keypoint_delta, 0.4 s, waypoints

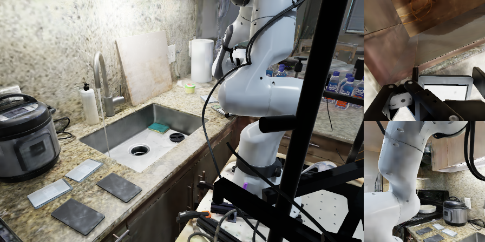R 266 563 1122, 0 100 -1, -86 -1 -50, 74. Camera 577, 0 47 88, 100 0 0

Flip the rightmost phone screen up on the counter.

R520494492471500518533501486
